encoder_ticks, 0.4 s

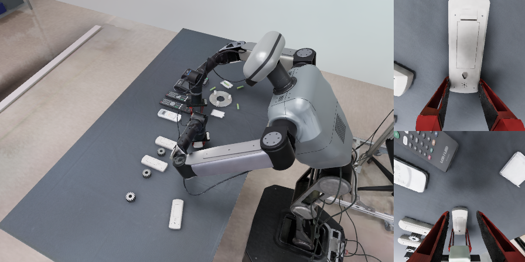R joints 26 155 -82 -12 -82 135, 443 -114 83, -4 8 -100, -87 -48 0, 44. L joints -13 164 -74 35 82 -30, 372 27 15, 9 -14 -99, -87 -48 -1, 49. Camera 25 835 1167, 26 -59 -76, -91 -40 0
2345,3810,1110,1911,1117,3588,44,1895,3914,1207,2444,2979,1708,49

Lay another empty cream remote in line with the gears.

2345,3810,1110,1911,1117,3588,45,1900,3916,1203,2447,2977,1710,11
